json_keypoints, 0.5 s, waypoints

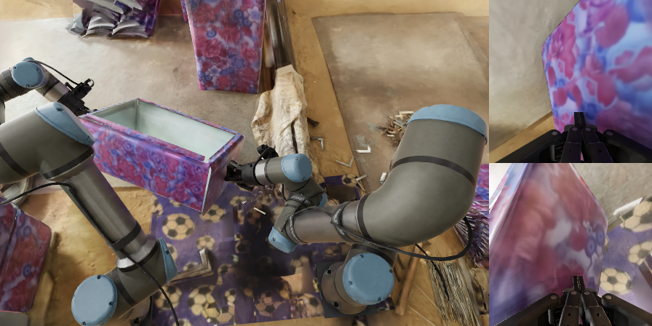R 360 3 177, 31 63 -72, -45 -57 -69, 0. L 584 449 182, -36 -60 -71, -12 -73 68, 0. Camera -84 -31 1069, 49 -3 -87, -7 -100 -1
{"right": {"points": [323.3, -72.4, 263.1, 364.9, 8.3, 184.0, 355.9, -3.1, 170.2]}, "left": {"points": [627.8, 521.1, 267.3, 583.1, 441.7, 188.6, 585.5, 456.3, 175.1]}}

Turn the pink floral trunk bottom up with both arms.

{"right": {"points": [323.2, -72.9, 298.3, 368.5, 5.6, 219.0, 353.4, -0.2, 207.2]}, "left": {"points": [627.5, 518.3, 300.0, 585.9, 437.2, 221.3, 580.4, 453.4, 210.2]}}
